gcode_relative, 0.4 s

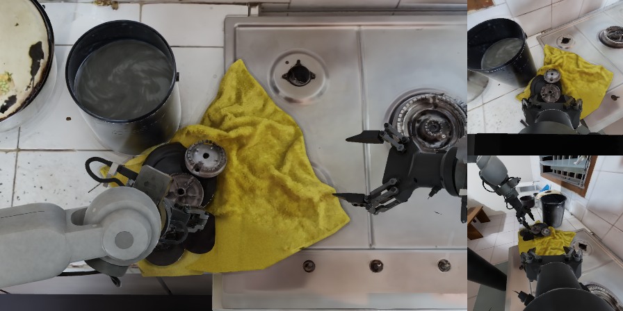R 439 -184 165, 21 76 -61, 97 -26 0, 89. L 412 75 81, 40 -15 -91, -42 -91 -4, 89. Camera 125 -22 1222, 30 0 -95, 1 -100 0

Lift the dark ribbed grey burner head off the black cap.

T1 G91 G1 X-0.8 Y0.2 Z-0.3 A-0.1 B0.0 C0.1 S89.4
T2 G91 G1 X2.8 Y-0.9 Z-6.8 A0.4 B-0.5 C0.0 S89.4
